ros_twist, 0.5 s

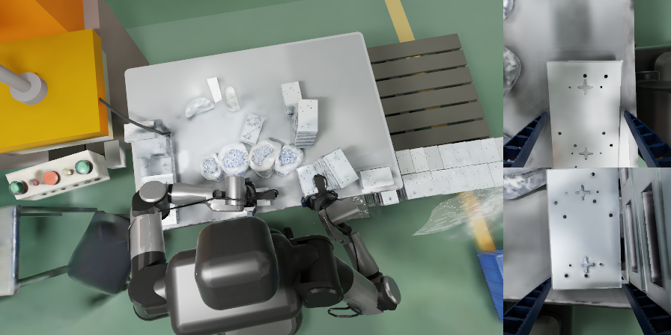R 182 -352 18, 30 3 -95, 7 -100 0, 91. L 218 -86 21, -2 -26 -97, -100 7 0, 101. Camera 160 -79 1184, 16 -2 -99, -17 -99 -1

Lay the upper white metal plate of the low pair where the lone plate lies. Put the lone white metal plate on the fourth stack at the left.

right_twist: {linear: {x: 0.000, y: 0.000, z: 0.000}, angular: {x: -0.02, y: 0.00, z: 0.00}}
right_gripper: {position: 0.051}
left_twist: {linear: {x: 0.000, y: 0.000, z: 0.000}, angular: {x: 0.00, y: 0.00, z: -0.02}}
left_gripper: {position: 0.061}
